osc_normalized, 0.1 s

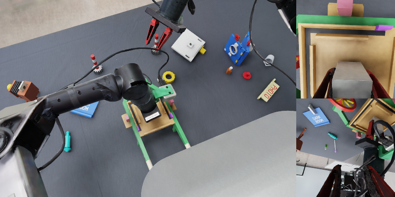R 509 -84 315, -26 57 -78, -88 -47 -5, 25. L 390 -26 136, -2 -22 -97, -100 1 2, 32. Camera 169 79 783, 37 -16 -91, -40 -92 0

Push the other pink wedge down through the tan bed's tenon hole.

[0.000, 0.000, 0.000, 0.000, 0.000, 0.000, 0.46, 0.005, -0.007, -0.011, -0.005, -0.010, 0.001, 1.00]
